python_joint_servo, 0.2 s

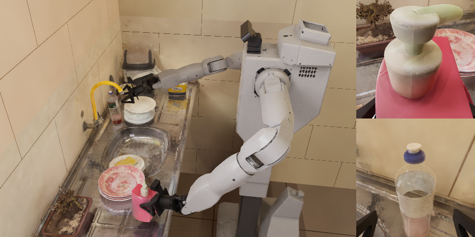R joints -50 -44 61 76 -64 -12 -4, 831 -223 182, 87 35 -34, 38 -92 1, 88. L joints -14 103 -35 -99 92 -30 12, 513 561 160, 88 -31 -35, -32 -95 1, 68. Torso joints -161. Base. Head 0 44. Camera 230 1597 1315, 11 -82 -56, -99 -14 0
right.servo_j([-0.866, -0.774, 1.057, 1.324, -1.114, -0.218, -0.064])
right.gripper.move(0.088)
left.servo_j([-0.246, 1.790, -0.611, -1.727, 1.614, -0.522, 0.218])
left.gripper.move(0.068)
torso.move(-0.161)
base.move(0.000, 0.000, 0.000)
head.move(0.000, 0.772)

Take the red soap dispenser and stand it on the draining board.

right.servo_j([-0.873, -0.752, 1.056, 1.301, -1.100, -0.216, -0.056])
right.gripper.move(0.090)
left.servo_j([-0.246, 1.780, -0.616, -1.703, 1.616, -0.522, 0.226])
left.gripper.move(0.027)
base.move(0.000, 0.000, 0.001)
